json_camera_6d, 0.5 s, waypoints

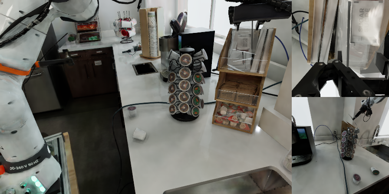R 367 -252 658, 32 33 89, -93 -7 36, 58. Camera 551, -8 -87 -48
{"arm": {"position": [0.367, -0.252, 0.658], "rotation": [-0.183, 0.941, -0.286, -0.930, -0.072, 0.359], "gripper": 0.058}}

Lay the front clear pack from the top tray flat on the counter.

{"arm": {"position": [0.232, -0.093, 0.659], "rotation": [-0.538, 0.749, -0.387, -0.790, -0.289, 0.541], "gripper": 0.049}}
